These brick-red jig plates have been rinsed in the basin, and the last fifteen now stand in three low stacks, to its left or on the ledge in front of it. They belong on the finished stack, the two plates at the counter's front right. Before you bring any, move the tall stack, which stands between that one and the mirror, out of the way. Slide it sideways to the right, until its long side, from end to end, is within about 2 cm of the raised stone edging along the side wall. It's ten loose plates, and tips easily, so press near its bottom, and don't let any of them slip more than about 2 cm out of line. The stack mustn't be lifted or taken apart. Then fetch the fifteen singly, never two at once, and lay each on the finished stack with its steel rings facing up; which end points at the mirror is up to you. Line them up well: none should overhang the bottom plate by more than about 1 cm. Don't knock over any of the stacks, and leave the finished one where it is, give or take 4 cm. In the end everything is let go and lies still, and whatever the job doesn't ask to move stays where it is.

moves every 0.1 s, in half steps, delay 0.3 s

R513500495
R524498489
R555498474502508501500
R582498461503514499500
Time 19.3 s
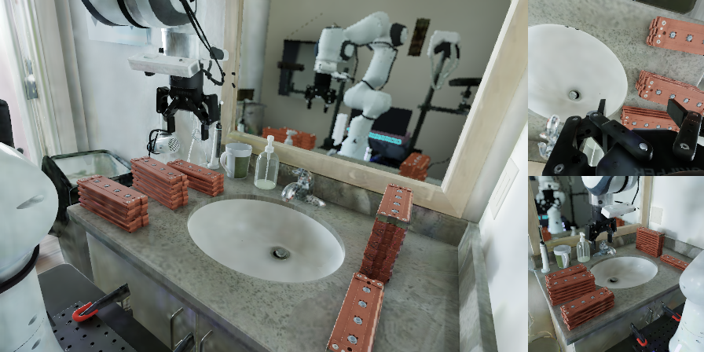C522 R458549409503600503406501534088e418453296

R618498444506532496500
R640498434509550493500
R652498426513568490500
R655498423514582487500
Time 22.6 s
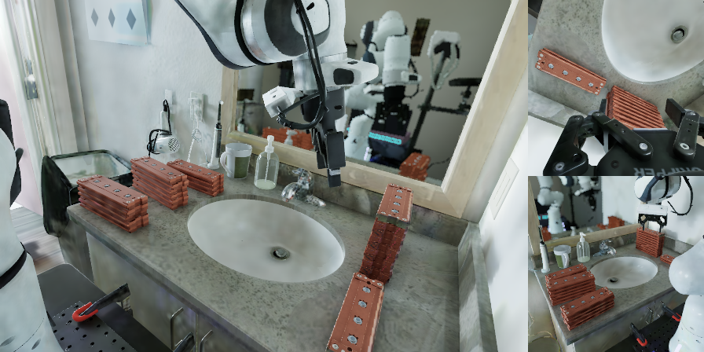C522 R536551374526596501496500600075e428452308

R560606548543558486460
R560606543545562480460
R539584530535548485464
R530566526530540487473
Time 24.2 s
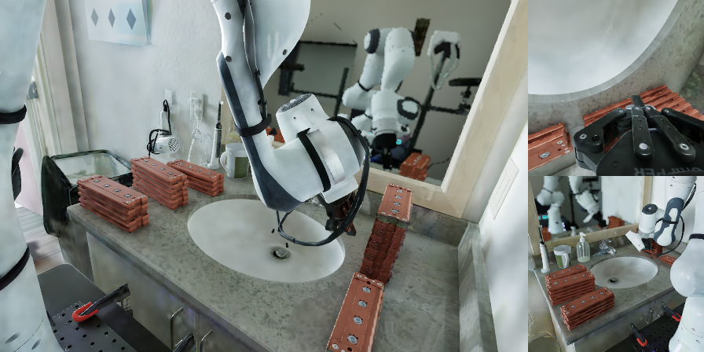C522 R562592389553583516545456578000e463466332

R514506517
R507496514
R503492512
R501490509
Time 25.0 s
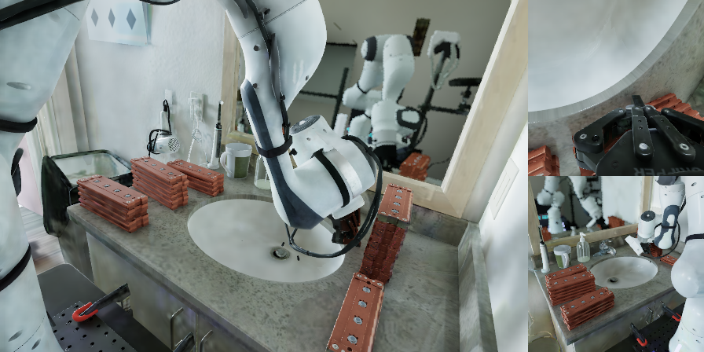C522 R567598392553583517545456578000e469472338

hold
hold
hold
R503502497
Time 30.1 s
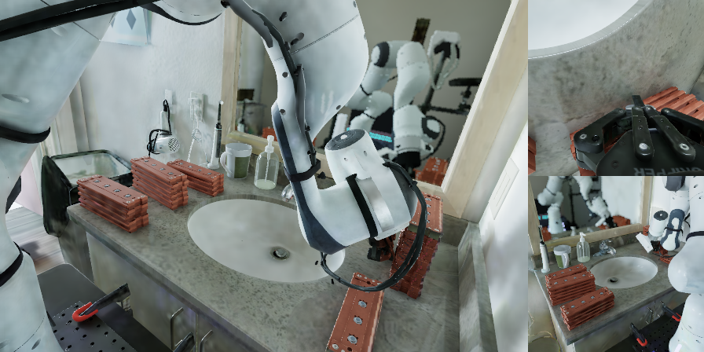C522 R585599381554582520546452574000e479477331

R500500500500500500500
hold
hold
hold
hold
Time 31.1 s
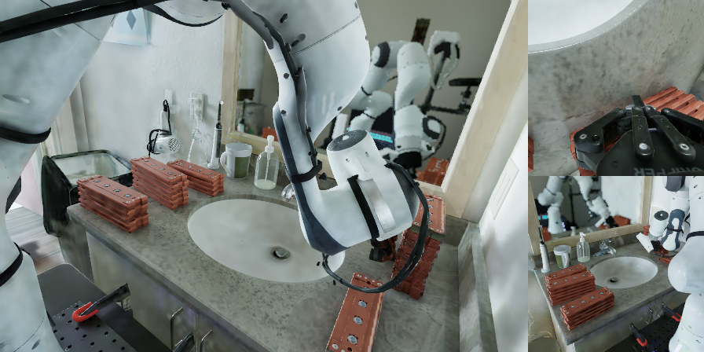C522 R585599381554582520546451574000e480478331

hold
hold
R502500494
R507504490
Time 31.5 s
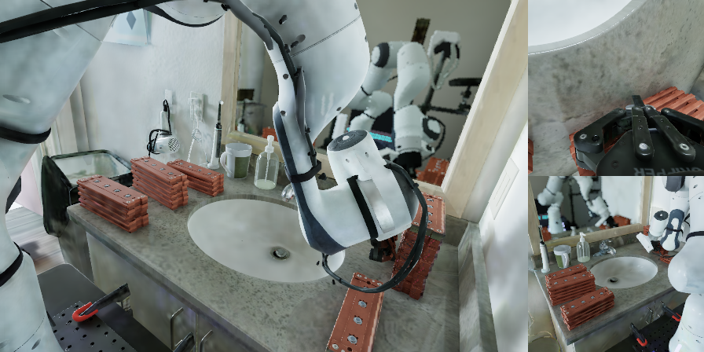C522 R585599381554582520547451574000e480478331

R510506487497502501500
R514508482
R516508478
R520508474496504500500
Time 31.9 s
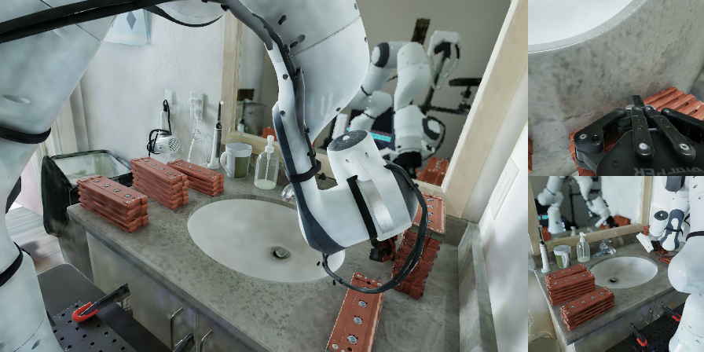C522 R585599381554582520546451574000e480478331

R523508471494504499500
R527508468493504501500
R531508463493506501500
R536506461493506501500
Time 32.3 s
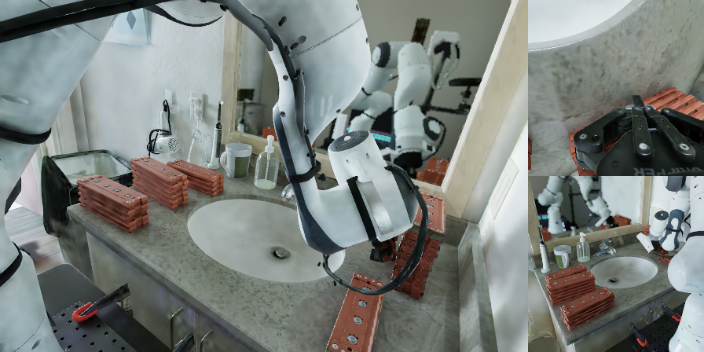C522 R585599381554582521546451574000e480478330

R539506460492506499500
R542506459492506499500
R544508458492506499500
R546510459492506499500
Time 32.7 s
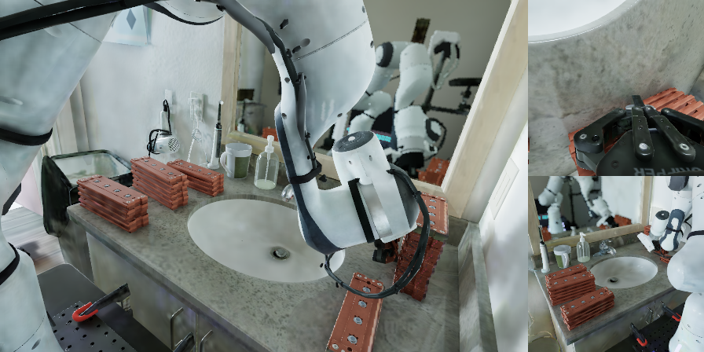C522 R587599380553582521546451575000e481478328

R548512460492506499500
R550512460492508499500
R549512462494508499500
R549514462494506499500
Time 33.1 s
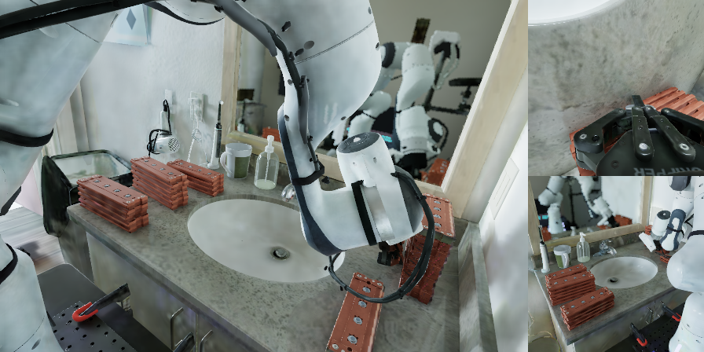C522 R589599378553582520545452575000e482479326

R548512464494506499500
R548510464494506499500
R548514464493506501500
R548514464493506501500
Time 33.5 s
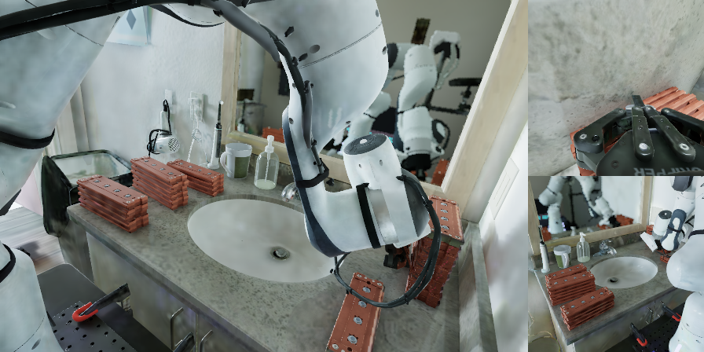C522 R592599376554582520546452575000e484479325

R548512464493506501500
R548514464494506499500
R548516464494506499500
R548516464494506499500
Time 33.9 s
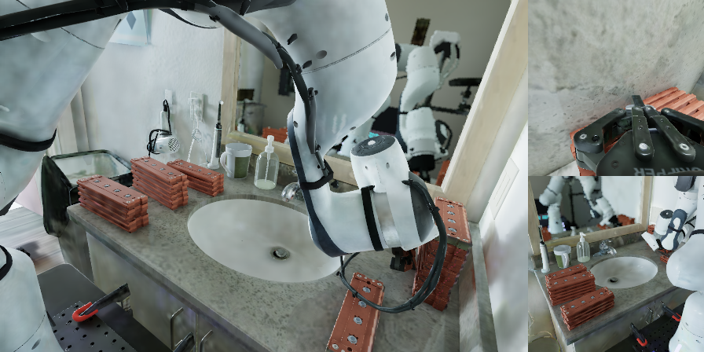C522 R594599375553582519546452575000e485480322

R548514464493506501500
R548518464493506501500
R548516464493506501500
R546512463493506501500
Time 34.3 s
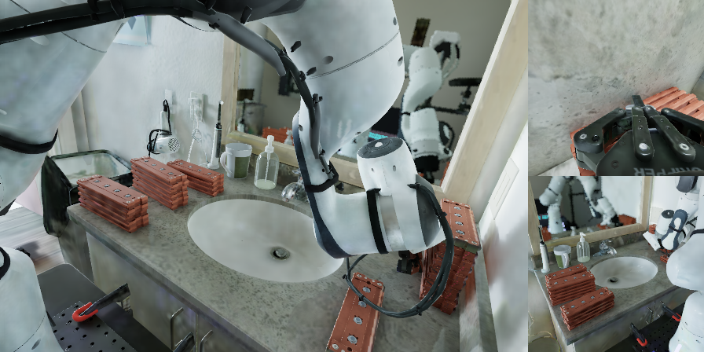C522 R597599373554582519546452575000e486481321

R543516466493506501500
R546514463493506501500
R550512460494506499500
R552510461494506499500
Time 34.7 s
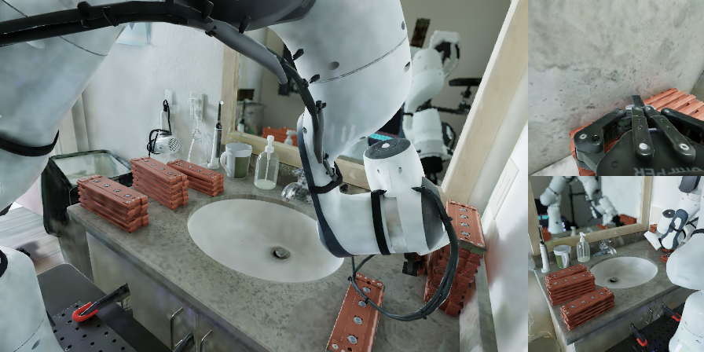C522 R599599372554582519546453575000e487482319

R552510461494506499500
R552506461494506499500
R552504461494508499500
R552502461494508499500e518522495
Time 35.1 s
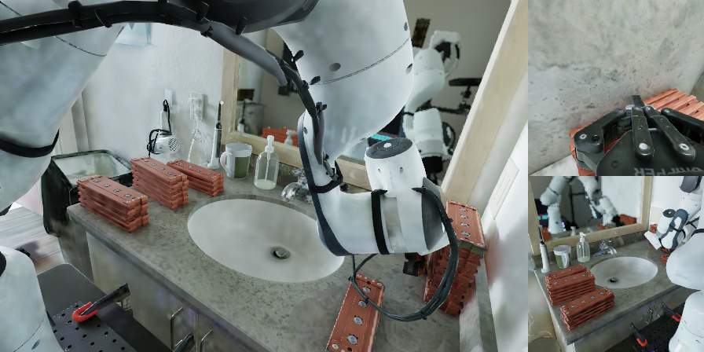C522 R599599372553583519546453575000e488482318

R500500500500500500500
hold
R498498499
hold
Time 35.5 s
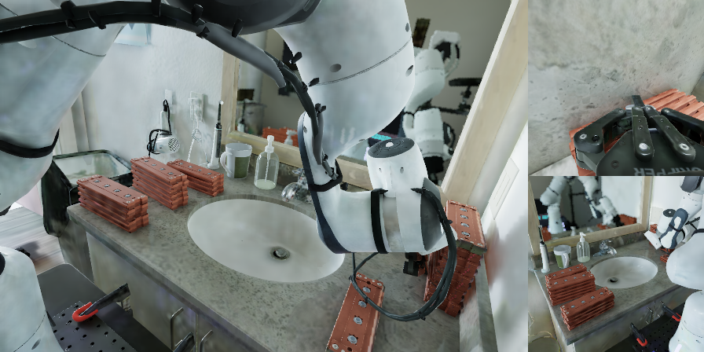C522 R599599372552583519546453575000e488482318

R496498498
R496498498
R496498498
R496498498
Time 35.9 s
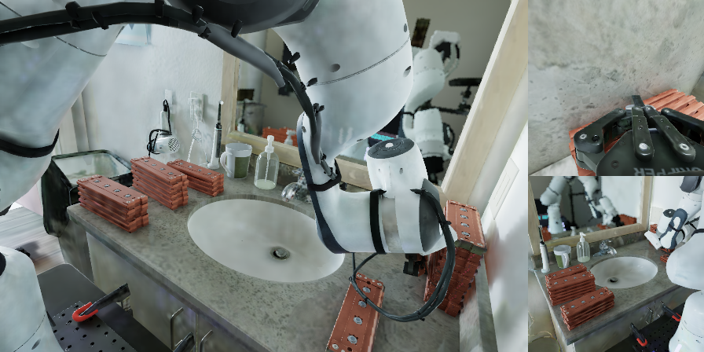C522 R599599372553583520546453575000e488482318

R496498498
R496498498
R496498498
R496498498
R496498498
R496498498
R496498498
R496498498
R496498498
R496498498
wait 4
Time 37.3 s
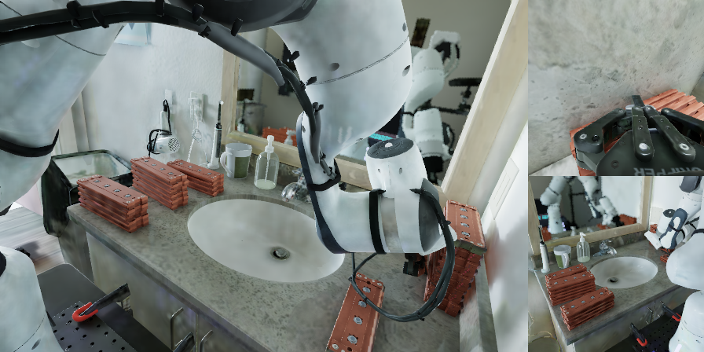C522 R598599372553583519546453576000e487482318

hold
hold
R493490506
R482482512
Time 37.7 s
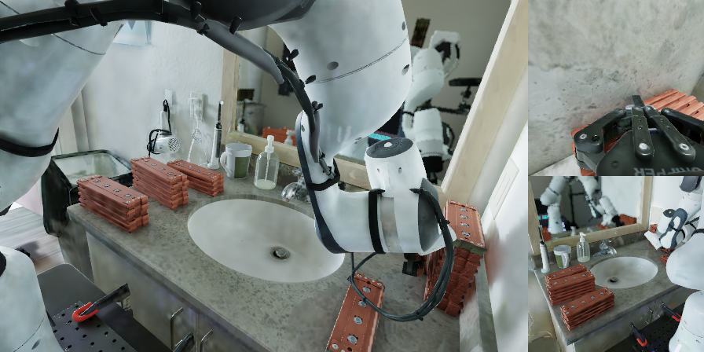C522 R598599372553583519546453575000e486481319

R453466523
R428454530
R393440537498500499540
R367430541498500499540
R343426537500500500540
R329428533500500500540
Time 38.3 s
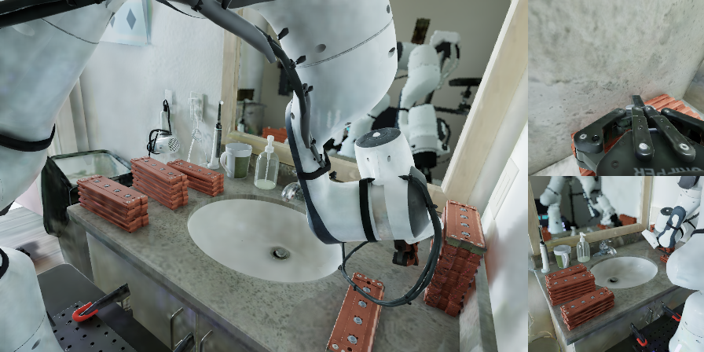C522 R591594378553583519546453575003e480476321

R321434526498500506540
R319440520496498509540
R324446516489492515540
R369462507488490512539
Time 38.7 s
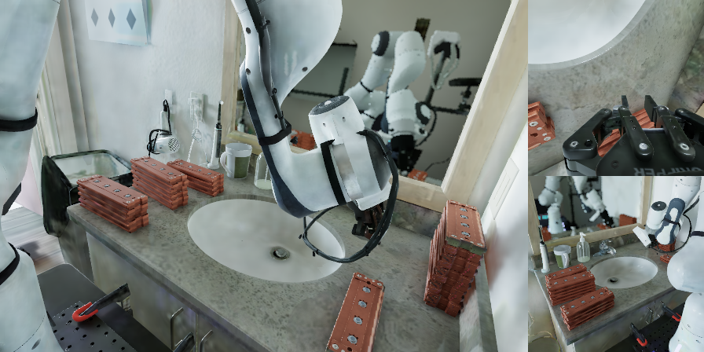C522 R568584386552583520546453575039e465465324

R367464506482480516530
R369468505472460519521
R398476504474462515512
R384472511468444514500
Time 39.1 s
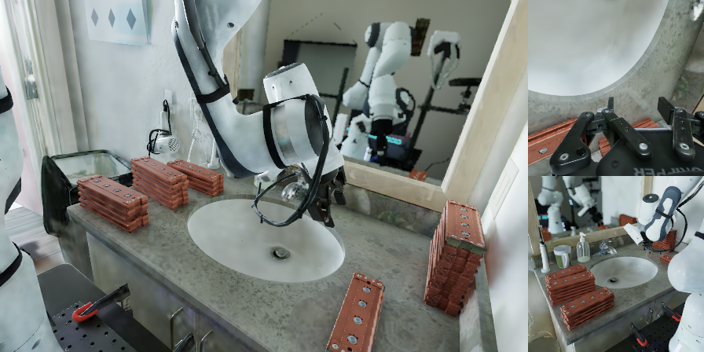C522 R545578389546587517549459577075e448456319

R383472513466428514500
R379472518463412515500
R385470518464402513500
R394472518467398512500
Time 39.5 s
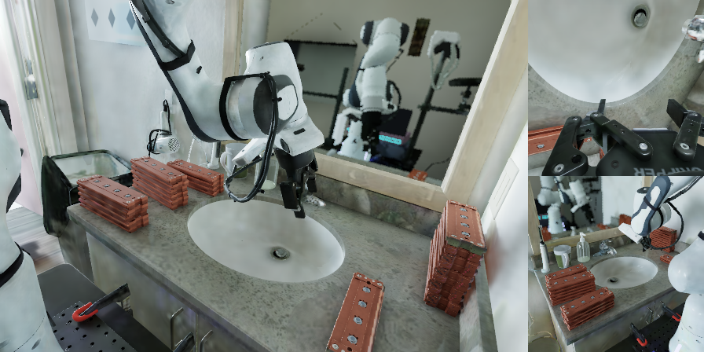C522 R528575390534593512532476592088e435453315

R402474516471396512500
R404478515473394512500e481498463
R406480516477394514500e489500465
R405480518479394517500
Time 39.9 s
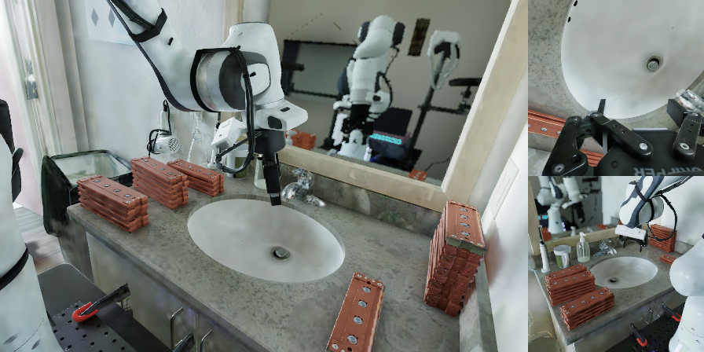C522 R509572393522597507486496599088e427452310

R404480520483392519500
R404480522486390518500
R405480524491390516500
R405480524494392515500
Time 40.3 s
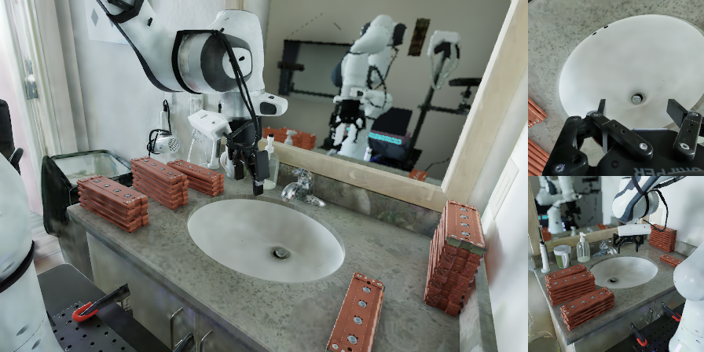C522 R493570394510599502438504579088e424452305

R405482524497392512500
R403484524499390508500
R399488522502390505500
R397488521503390503500
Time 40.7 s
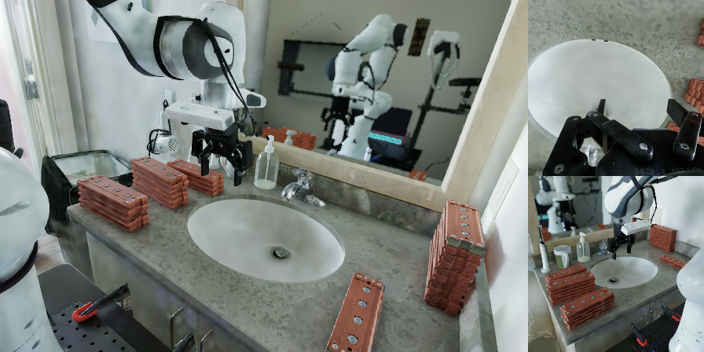C522 R477568396502600499406502535088e423452301

R398490519504390502500
R398490519504390502500
R393494521506392502500
R386498523506392502500
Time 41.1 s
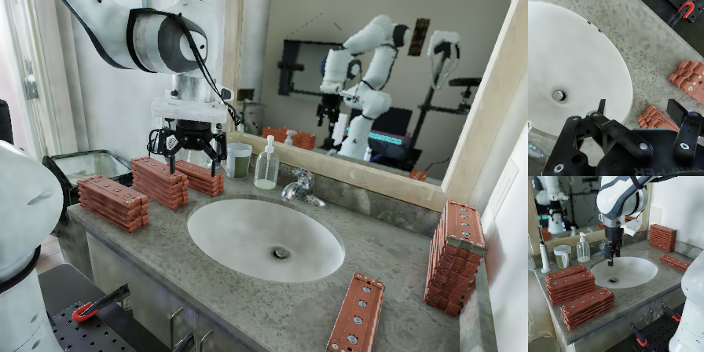C522 R460568398500600498402500481088e422453296

R367508526504398502500
R351516527504406502500
R352532530506430502500
R359546533506450502500
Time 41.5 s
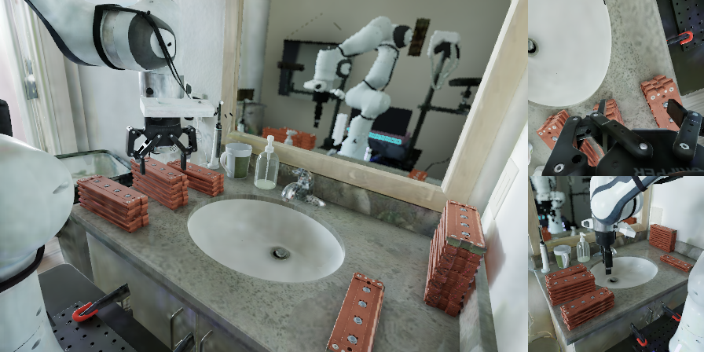C522 R442569399500600498425499434088e423453293

R394562535506470502500
R420574535506482502500
R452570536504492502500
R472562536
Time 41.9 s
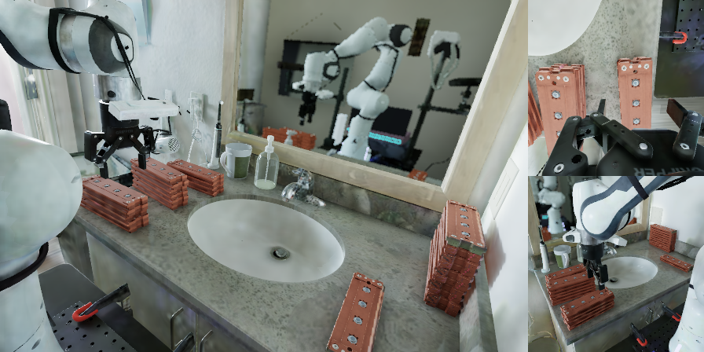C522 R420574399501600498447499415088e424453294

R483540534
R488522534
R490508533506500502500
R490502533507500503500
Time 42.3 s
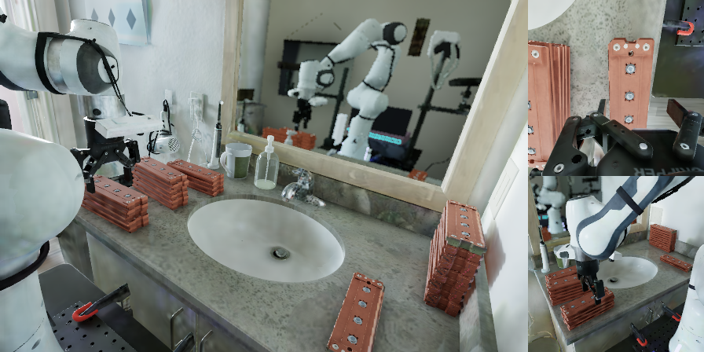C522 R415583399501600498450498413088e423452301

R490500533507500503500
R493502527
R496502520
R500502515
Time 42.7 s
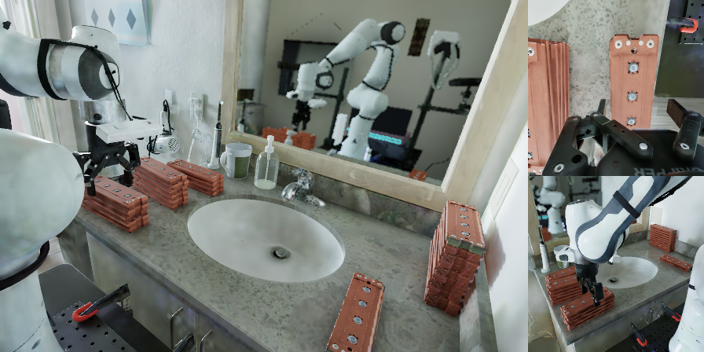C522 R414584401500600499450500414088e423452303

R502500510
R502500505
hold
hold
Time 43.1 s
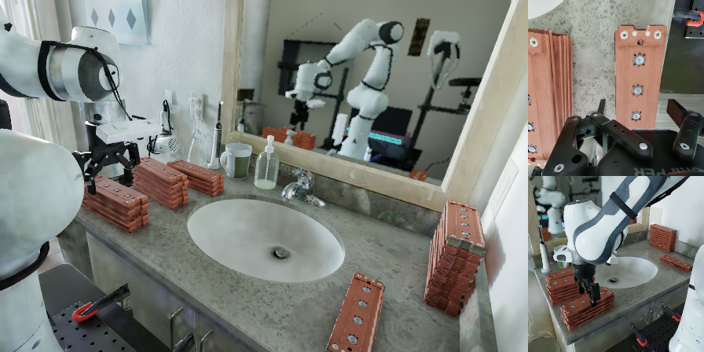C522 R413584403500600500449500414088e423452305

hold
hold
hold
hold
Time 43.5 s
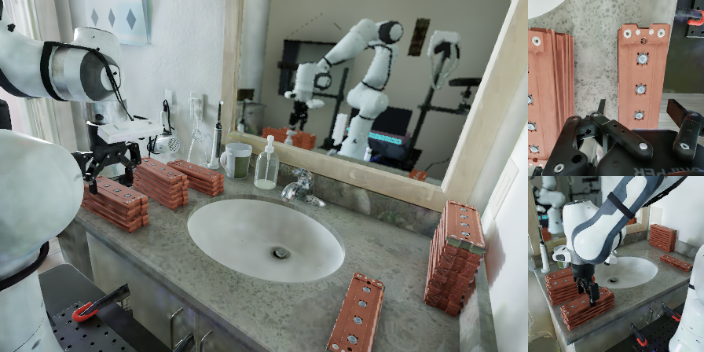C522 R413584404499600500450500414088e423452306

hold
hold
hold
hold
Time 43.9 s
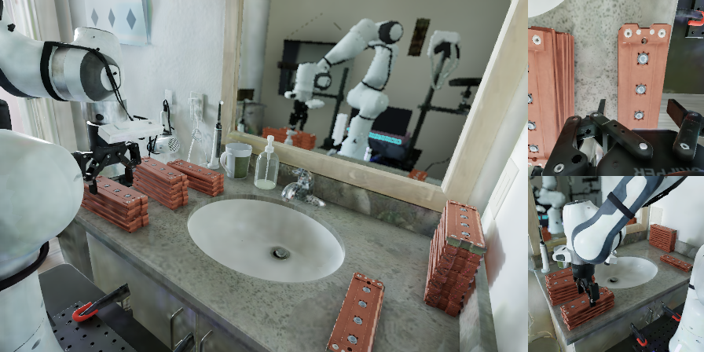C522 R413584404499600500450500413088e423452306

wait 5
R499502493
R498504490
R498506490500500500460
R498504490500500500460
R497504492500500500460
R496502494501498498460
R498502495501498498460
R500502496501500498460
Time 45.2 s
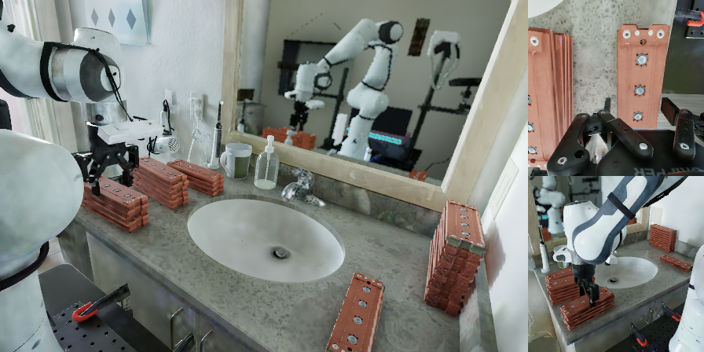C522 R413585403499600500450500413065e423452306

R500502496501500498460
R500502496501500498460
hold
hold
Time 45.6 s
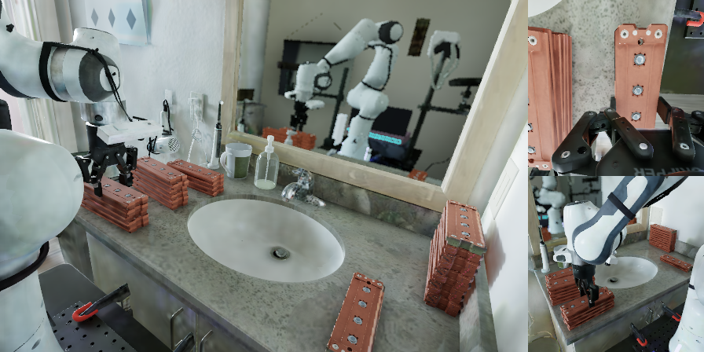C522 R413585403499600500450500413061e423452306

hold
hold
R506490496
R511476494
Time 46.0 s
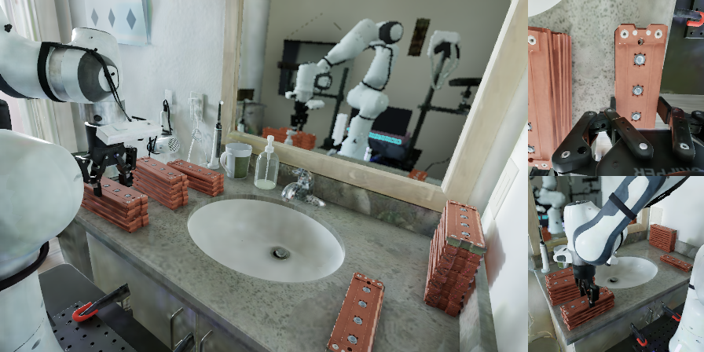C522 R413585402499600500451500413061e423452305

R541460481
R570444469
R613438450500510500490
R644438438502516501490
R662448426502530501490
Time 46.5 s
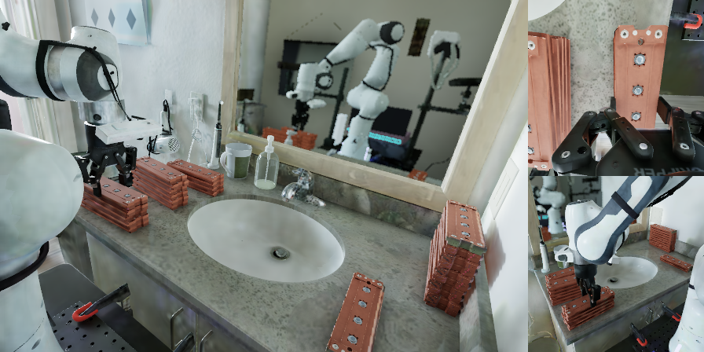C522 R416583400500600500450500414061e423452300

R666456419502540501490
R664466416502554501490
R664472416502562501490
R664478418500570500490
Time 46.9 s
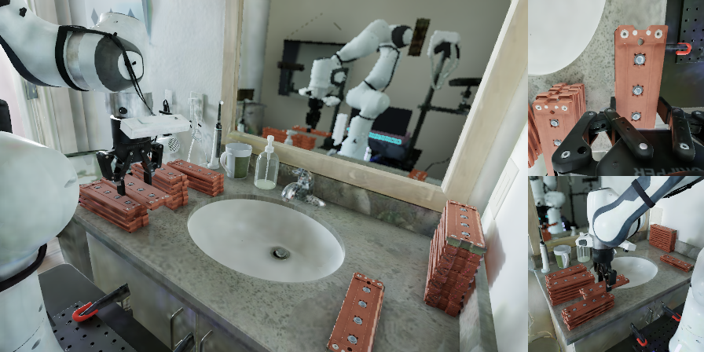C522 R438577391500600500437500422061e422454288

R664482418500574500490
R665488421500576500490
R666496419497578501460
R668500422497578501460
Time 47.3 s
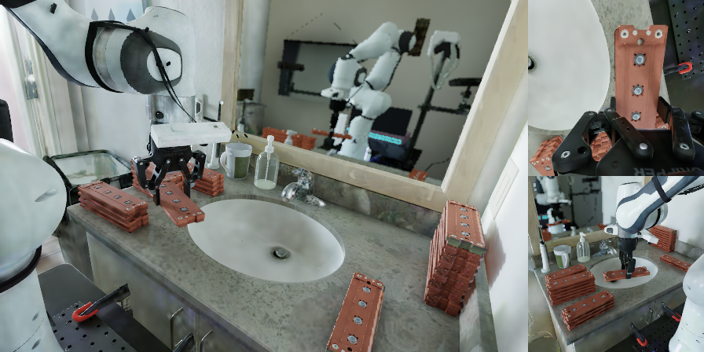C522 R463574378500600501415501447053e417457281

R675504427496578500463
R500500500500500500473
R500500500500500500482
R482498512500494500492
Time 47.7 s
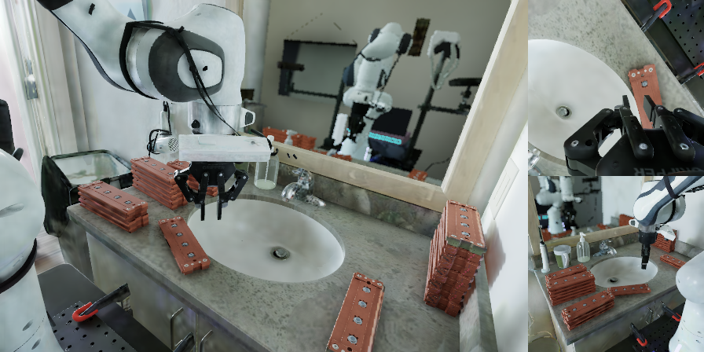C522 R486574365500600503401501483018e414457281

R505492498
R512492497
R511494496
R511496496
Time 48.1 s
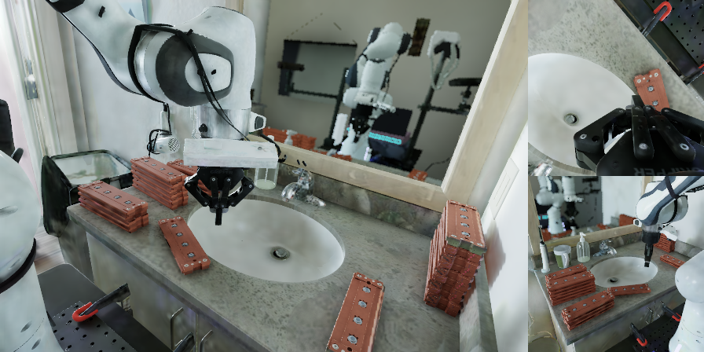C522 R484575365500600502402501481000e414456282

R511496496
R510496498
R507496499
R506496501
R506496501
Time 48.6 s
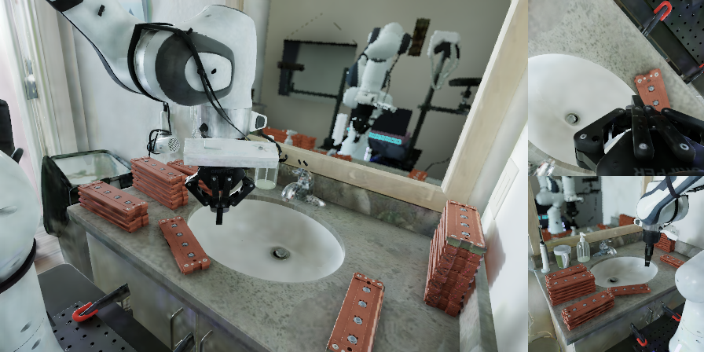C522 R485574365500600503402500482000e414457282

R506496502
R504496502
hold
hold
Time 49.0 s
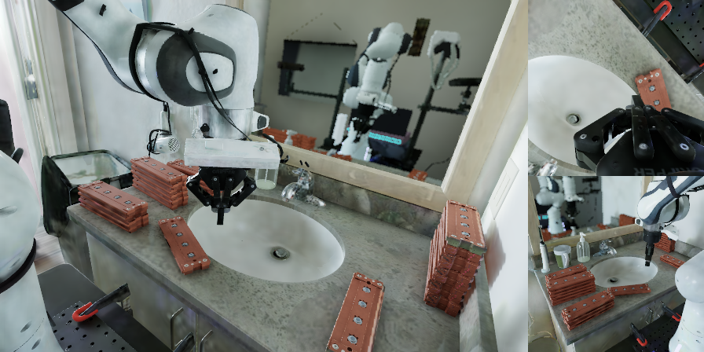C522 R485574365500600503401501483000e414457282

hold
hold
hold
hold
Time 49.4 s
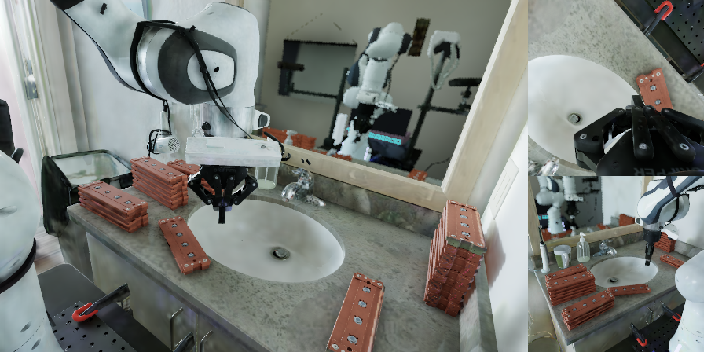C522 R486574365500600503401501483000e414457282

hold
R488504508500498500540
R478504517500498500540
R454510530500488500540
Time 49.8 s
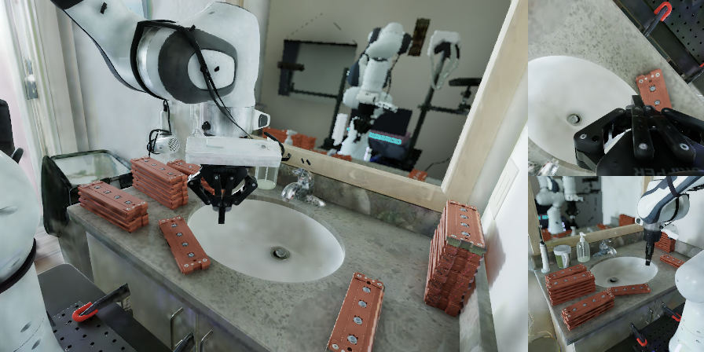C522 R486574365500600503401500483000e414457282

R436514542498480499540
R423528547498470499540
R419540548500466500540
R425556544502462501540
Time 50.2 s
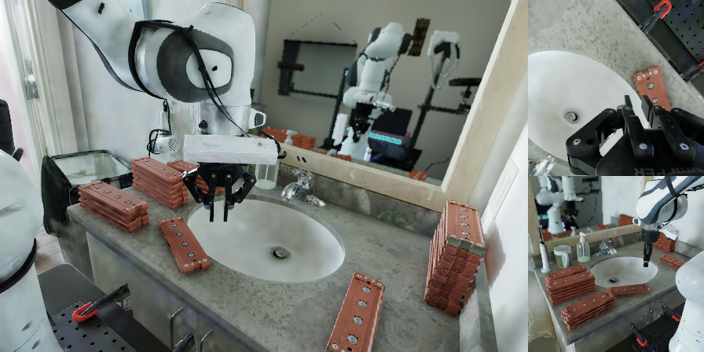C522 R482574368500600502402501478030e416456282

R434568543502460501539
R445582537504462502530
R456590531504466502521
R466596523504476502512
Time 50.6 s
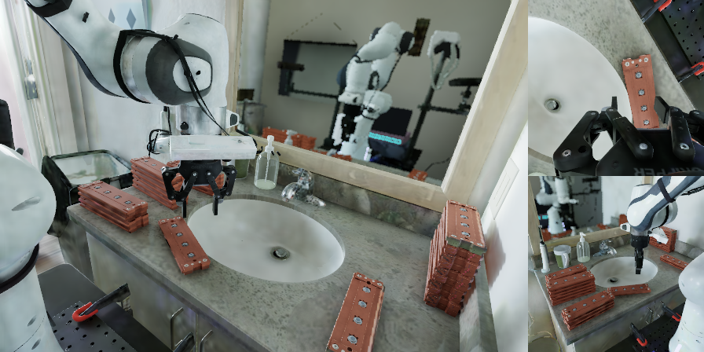C522 R471579374501600499408501461067e419455285

R475598518503484503500
R484584511503490503500
R488570508503494503500
R493546506506496502500
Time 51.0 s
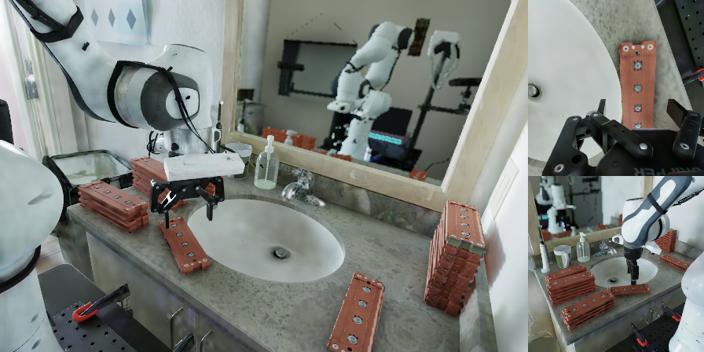C522 R466591378502600499413501450088e425453295

R493526506506496502500
R493512506506496502500
R493504506507496503500
R494502508508496501500
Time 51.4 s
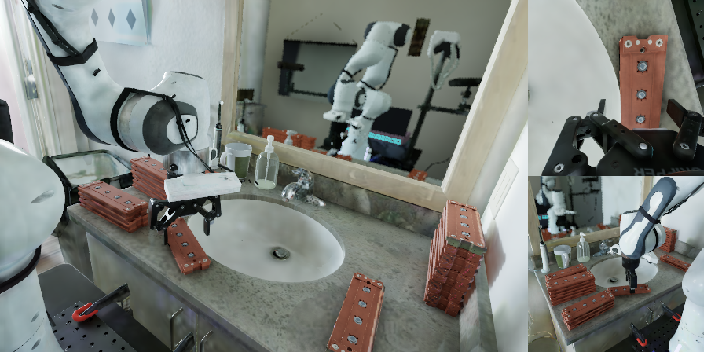C522 R465599378501600498414500449088e428452304

R494500508508498501500
R494502504506498502500
R494504499
R494504498
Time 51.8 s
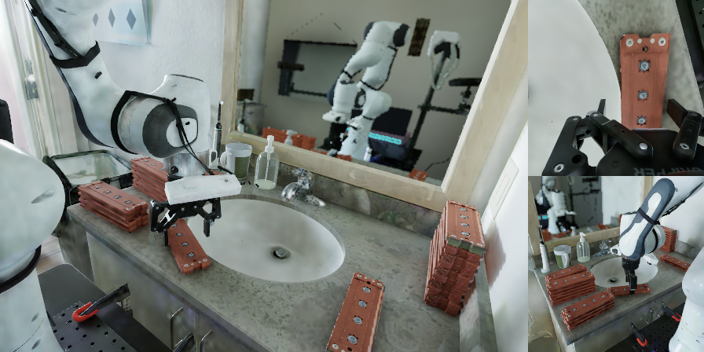C522 R465599379501600499415501448088e429452305

R497502497
hold
hold
hold
